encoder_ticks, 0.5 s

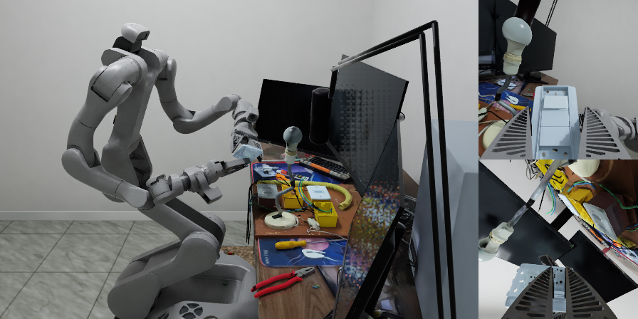R joints -109 1 16 -114 158 -50 -37, 258 -88 214, 75 65 8, -42 58 -70, 21. L joints 69 25 8 -128 -33 59 -49, 265 -95 250, 17 -95 -25, -89 -25 38, 98. Base. Camera 430 -1536 760, -12 93 -34, 99 13 0
812,2058,2232,753,3848,1479,1631,21,2838,2329,2136,586,1669,2715,1486,98,0,0,2048

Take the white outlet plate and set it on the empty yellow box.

812,2058,2232,752,3849,1479,1630,10,2835,2328,2136,584,1672,2721,1490,80,0,0,2048
